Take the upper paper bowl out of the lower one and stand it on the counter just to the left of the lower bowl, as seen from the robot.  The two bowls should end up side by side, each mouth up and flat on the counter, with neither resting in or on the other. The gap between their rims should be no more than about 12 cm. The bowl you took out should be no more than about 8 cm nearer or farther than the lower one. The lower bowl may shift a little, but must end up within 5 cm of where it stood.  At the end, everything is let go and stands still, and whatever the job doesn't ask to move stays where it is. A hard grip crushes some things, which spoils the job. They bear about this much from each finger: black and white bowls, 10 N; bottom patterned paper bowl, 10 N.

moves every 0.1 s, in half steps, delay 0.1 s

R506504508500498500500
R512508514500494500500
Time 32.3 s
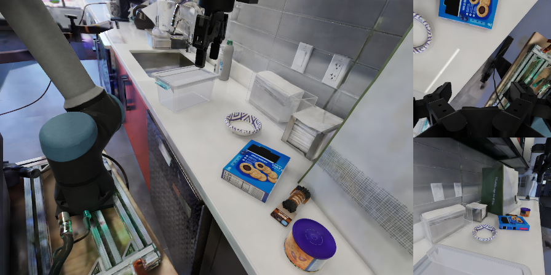C536 R506544382497600500463499407085

R540524545500484500500
R564540573500474500500
R590560601502464499500
R608574622501456497500
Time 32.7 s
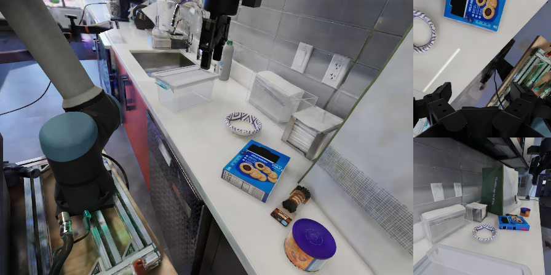C536 R510546386497600500468499405085

R617588635501450497500
R623596641501446497500
R622606644502446499500
R621612642502444499500
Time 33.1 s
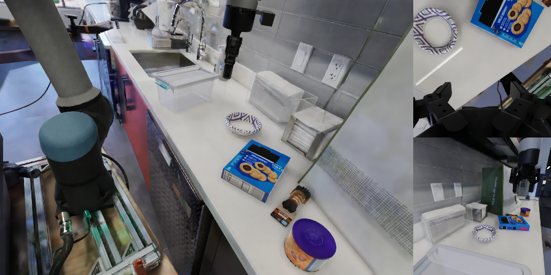C536 R526557403498600500490499400085

R617624639502444499500
R614632634501444497500
R605646625501444497500
R598658616501444497500
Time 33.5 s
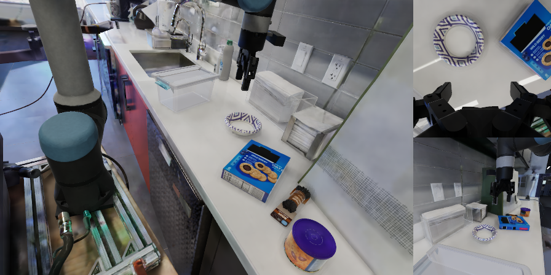C536 R541572420499600500514500401085

R584668598500454500500
R569676583500462500500
R550662560500476500500
R532648539500484500500
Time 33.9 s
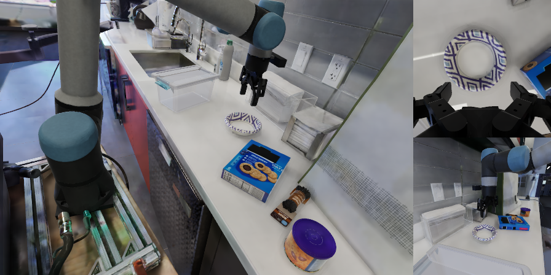C536 R551591431500600500532500405085

R517612523500492500500
R507580512
R501550506
R497530504
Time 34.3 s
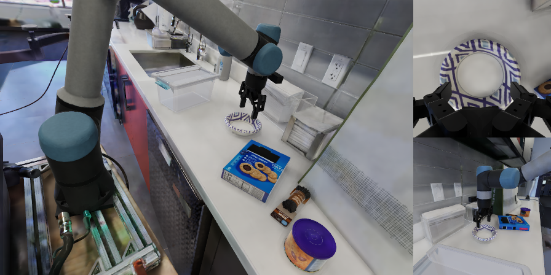C536 R554603434501600500535500406085

R496518500
R496512500
R496508500
R496506500
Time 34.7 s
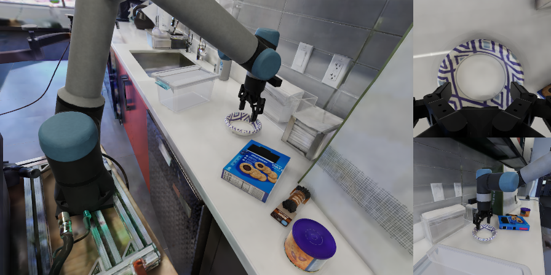C536 R553605434500600500535500406085

hold
hold
hold
hold
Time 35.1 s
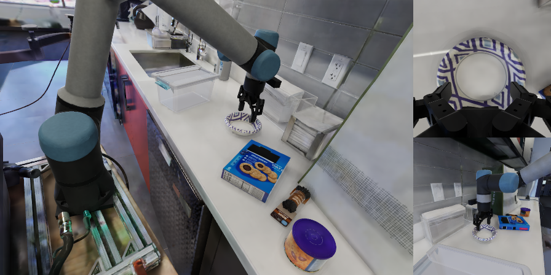C536 R553606434500600500535500406085

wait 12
R502504499
R499510498
R499528498
R499546498
R499560498
R499570498
R498570496
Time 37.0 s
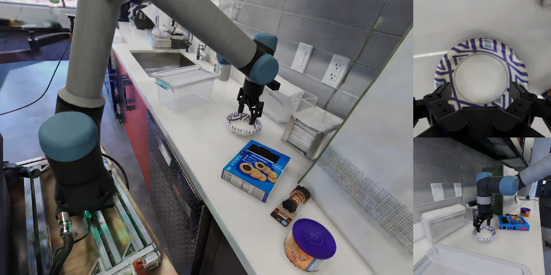C536 R553609434501600500535500406085

R496566497
R496556497
R496546497
R496534497
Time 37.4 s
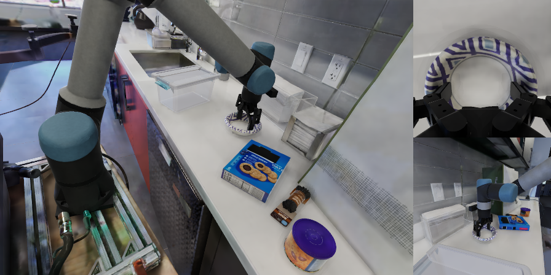C536 R553617434501600500535500406085

R496526497
R496520497
R496516497
R496514497
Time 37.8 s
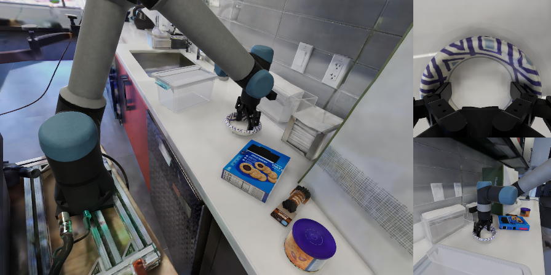C536 R553618434501600500535500406085

R496514497
R496512497
R496512497
R496512497
R496512497
R496516497
R496518497
R496518497
R496518497
R496518497
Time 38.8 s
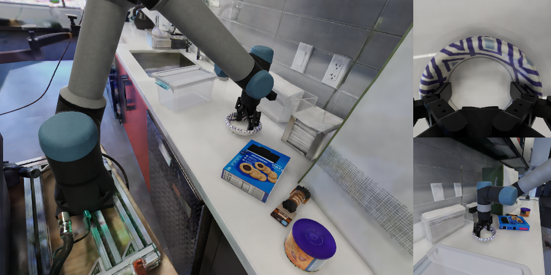C536 R553619434501600501535500406085

R494518497
R494516497
R494516497
R494516497
R494516497
R494508497
R494498497
R494476497
R494456497
R496440497
R499430498
